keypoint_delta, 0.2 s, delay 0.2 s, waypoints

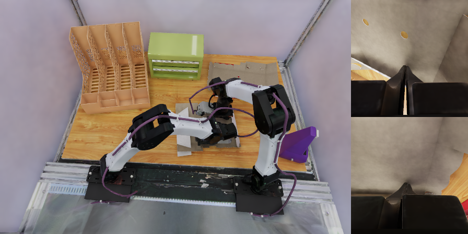R 253 879 502, 4 100 -2, -3 2 100, 0. L 105 881 413, -1 88 48, 3 48 -87, 0. Camera 895, 0 87 50, 100 0 0

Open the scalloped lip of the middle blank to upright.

R530484498501499497500499506 L497506502497503494497504495
